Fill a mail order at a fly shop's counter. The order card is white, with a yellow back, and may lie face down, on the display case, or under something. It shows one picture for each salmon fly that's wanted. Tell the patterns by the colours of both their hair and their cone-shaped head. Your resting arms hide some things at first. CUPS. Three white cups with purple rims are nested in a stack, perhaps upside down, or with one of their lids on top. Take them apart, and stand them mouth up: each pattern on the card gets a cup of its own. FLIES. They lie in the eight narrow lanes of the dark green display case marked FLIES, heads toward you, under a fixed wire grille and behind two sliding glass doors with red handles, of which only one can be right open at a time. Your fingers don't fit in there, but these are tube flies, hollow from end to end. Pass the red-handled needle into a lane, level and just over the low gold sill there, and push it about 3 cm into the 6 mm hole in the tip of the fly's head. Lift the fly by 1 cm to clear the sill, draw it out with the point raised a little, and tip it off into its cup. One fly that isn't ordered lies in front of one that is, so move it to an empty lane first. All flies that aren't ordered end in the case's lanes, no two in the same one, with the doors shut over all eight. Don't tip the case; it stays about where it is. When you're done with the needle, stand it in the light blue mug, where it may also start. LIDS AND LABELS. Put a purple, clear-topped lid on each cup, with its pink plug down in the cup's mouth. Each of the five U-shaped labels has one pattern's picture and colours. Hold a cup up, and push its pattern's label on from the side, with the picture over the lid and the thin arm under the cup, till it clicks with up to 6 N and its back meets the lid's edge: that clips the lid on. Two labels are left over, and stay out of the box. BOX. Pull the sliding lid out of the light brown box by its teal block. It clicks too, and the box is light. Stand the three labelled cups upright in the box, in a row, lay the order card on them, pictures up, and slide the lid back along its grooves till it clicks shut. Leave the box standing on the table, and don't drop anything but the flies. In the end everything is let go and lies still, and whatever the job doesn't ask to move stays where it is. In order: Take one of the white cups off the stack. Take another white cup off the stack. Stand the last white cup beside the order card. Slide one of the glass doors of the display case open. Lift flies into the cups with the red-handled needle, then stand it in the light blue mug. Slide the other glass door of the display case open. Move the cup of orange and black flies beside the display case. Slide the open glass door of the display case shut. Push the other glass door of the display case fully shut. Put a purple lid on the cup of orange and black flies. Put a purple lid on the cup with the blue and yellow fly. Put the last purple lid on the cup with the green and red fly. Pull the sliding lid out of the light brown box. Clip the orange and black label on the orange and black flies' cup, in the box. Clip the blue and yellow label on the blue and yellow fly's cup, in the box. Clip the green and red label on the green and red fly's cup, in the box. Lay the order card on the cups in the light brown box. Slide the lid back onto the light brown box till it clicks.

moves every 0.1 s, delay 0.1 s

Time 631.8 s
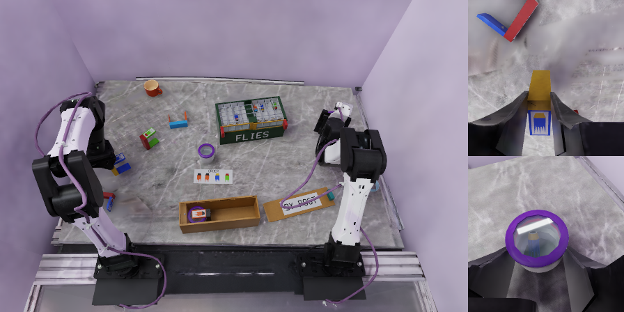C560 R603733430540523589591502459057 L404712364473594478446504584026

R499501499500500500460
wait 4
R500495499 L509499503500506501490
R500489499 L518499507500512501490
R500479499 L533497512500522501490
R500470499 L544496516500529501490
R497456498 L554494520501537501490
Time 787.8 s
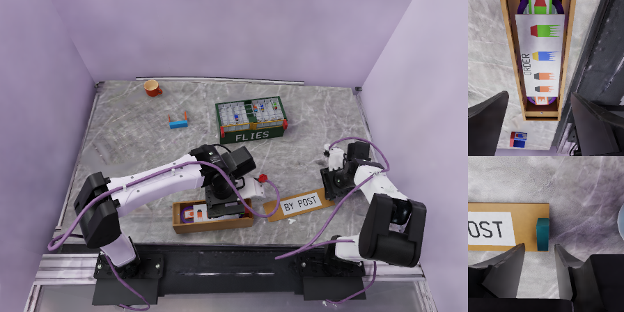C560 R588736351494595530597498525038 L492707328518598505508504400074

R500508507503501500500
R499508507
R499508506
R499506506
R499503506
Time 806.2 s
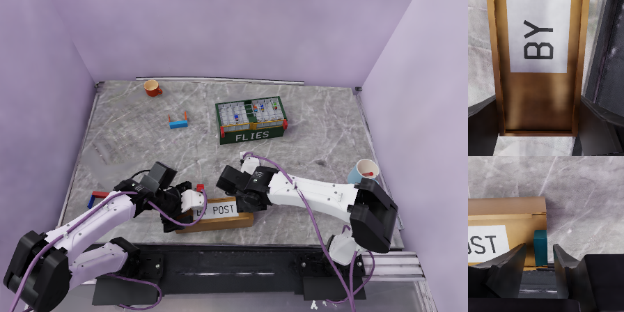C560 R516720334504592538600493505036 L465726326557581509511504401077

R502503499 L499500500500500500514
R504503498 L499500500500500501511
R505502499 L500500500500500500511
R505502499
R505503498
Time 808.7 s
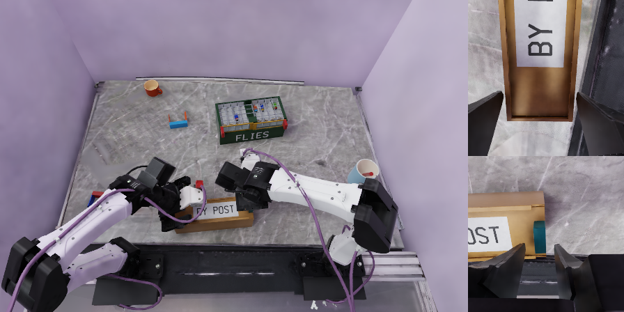C560 R517714333506593537600492505037 L465719326557581510511504401087

R533460515510498503500 L480459514502480497500
R544463522512497503500 L469463521503469496500
R557467528516496502500 L459465527503459495500
R564470531518495500500 L455464531504454494500
R565468535520493501500 L454460536505450492500
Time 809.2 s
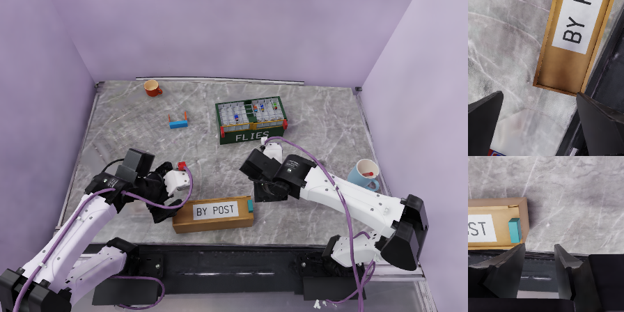C560 R530702337500590544600498504037 L457706332555577531539509408087

R563466538522492501500 L453458538505449491500
R561466538522491501500 L452458539506448491500
R556467535520488501500 L452456541508447491500
R546469532518486501500 L452455542509448491500
R537471530517485501500 L452454543511448491500
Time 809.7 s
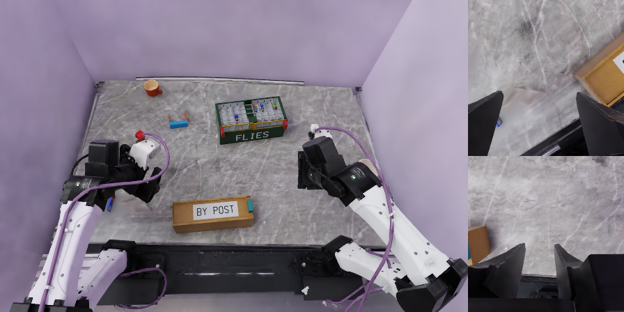C560 R562692348500577563600500500037 L438694344529571565588507453087

R525474526515484501500 L464463534509462493500
R519475524515484501500 L478473525508475495500
R512477521514485501500 L488483516506486497500
R509477519513486501500 L493485512505491499500
R501480516511488500500 L494484511506494500500
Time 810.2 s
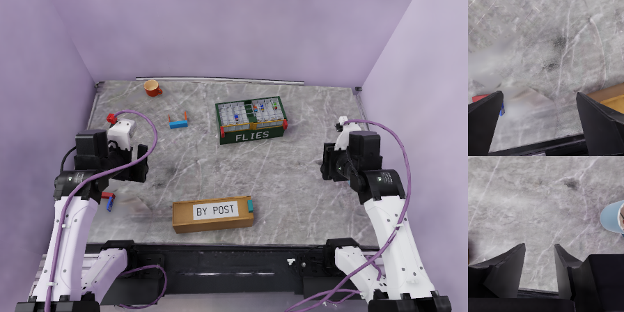C560 R574688354495571570600501507037 L432689350512568573598503480087

R497482513510490500500 L495484510506495500500
R494483512509492500500 L496486510506496500500
R495484511509494500500 L497490507504498500500
R495484511508495500500 L498495504
R496484510508496500500 L500499501
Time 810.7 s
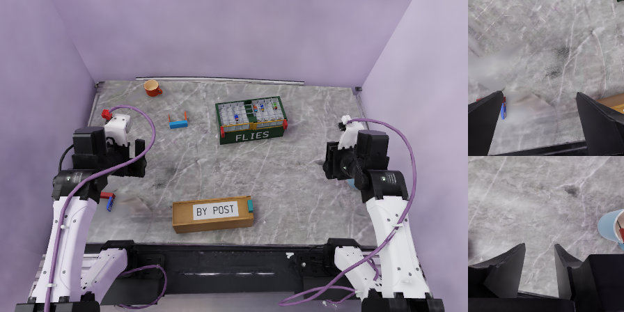C560 R574687354491570571599501512037 L431685352509564576599504485087

R497486509507497500500 L500500500
R499488507506498500500
R499490505504499500500
R500492503
R500494501
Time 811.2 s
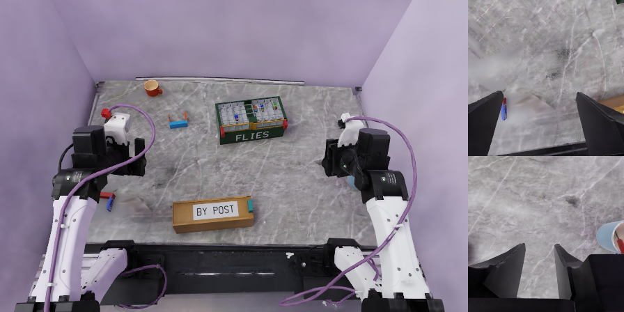C560 R573685356489566574599500515037 L430685352509563577599504485087

R501495500
R500497500
hold
hold
R501502499
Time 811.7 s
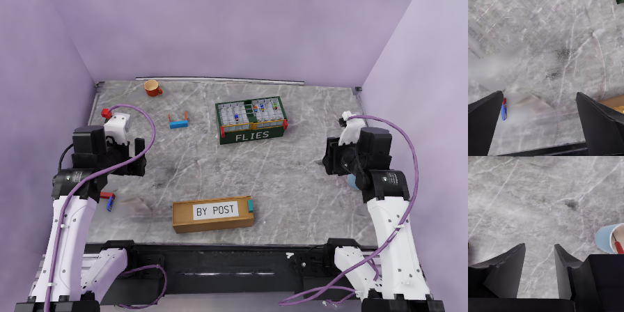C560 R573683357488564576599500515037 L430685352509563577599504485087

R501502499
R501502499
R501502499
R501502499
R500502499
R500502499
R500502499
R501502499
R501501499
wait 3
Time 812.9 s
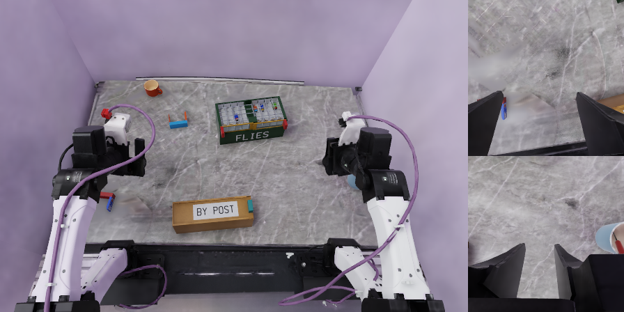C560 R573683357488565575599500515037 L430685352509564576599504485087

hold
hold
hold
hold
hold
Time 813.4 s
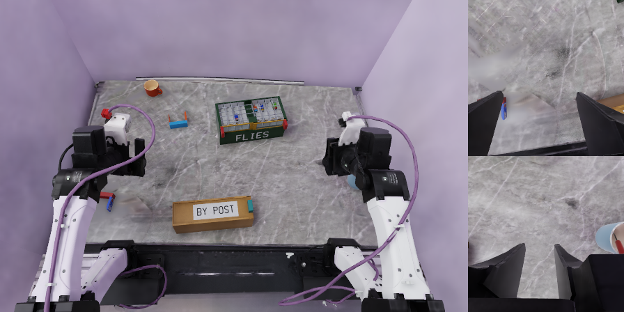C560 R573683357488565575599500515037 L430685352509564576599504485087

hold
hold
hold
hold
hold
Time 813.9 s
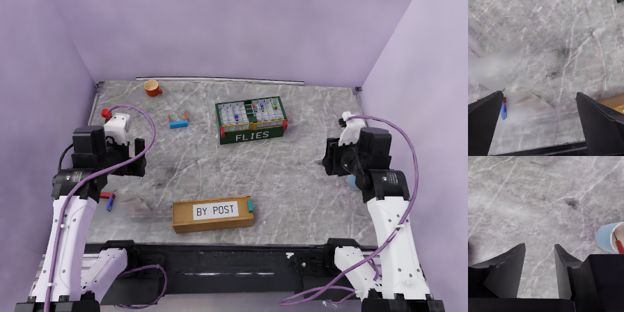C560 R573683357488565575599500515037 L430685352509564576599504485087

done
